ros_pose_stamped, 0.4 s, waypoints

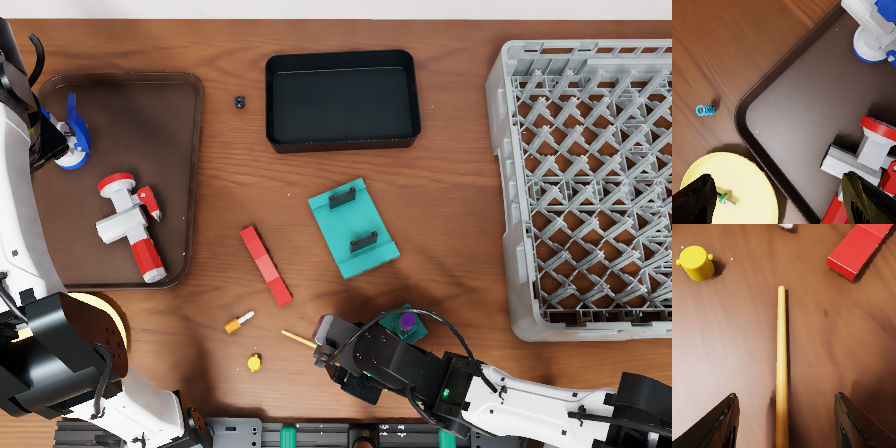R 133 46 41, 28 64 -71, 92 -39 1, 44. L 335 456 247, 8 47 -88, 75 -61 -26, 58. Camera 29 38 898, 34 1 -94, 1 -100 0
right_pose: {position: {x: 0.1328, y: 0.0459, z: 0.0412}, orientation: {x: -0.771, y: -0.512, z: -0.317, w: 0.206}}
right_gripper: {position: 0.0436}
left_pose: {position: {x: 0.3346, y: 0.4558, z: 0.2466}, orientation: {x: -0.886, y: -0.394, z: -0.134, w: 0.204}}
left_gripper: {position: 0.0582}

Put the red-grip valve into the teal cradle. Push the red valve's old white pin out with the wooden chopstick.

right_pose: {position: {x: 0.1328, y: 0.0457, z: 0.0409}, orientation: {x: -0.771, y: -0.512, z: -0.317, w: 0.206}}
right_gripper: {position: 0.0440}
left_pose: {position: {x: 0.3296, y: 0.4517, z: 0.1952}, orientation: {x: -0.835, y: -0.536, z: -0.088, w: 0.081}}
left_gripper: {position: 0.0579}
